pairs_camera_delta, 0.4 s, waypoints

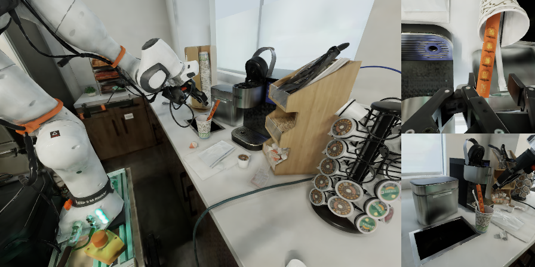R 12 -153 790, 54 42 73, -60 -42 68, 45. Camera 483, -8 -87 -49

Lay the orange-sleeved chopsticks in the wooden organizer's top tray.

position x=+34 y=-21 z=+23 rotation rx=+13.9 ry=+8.1 rz=-4.7 grip=+1
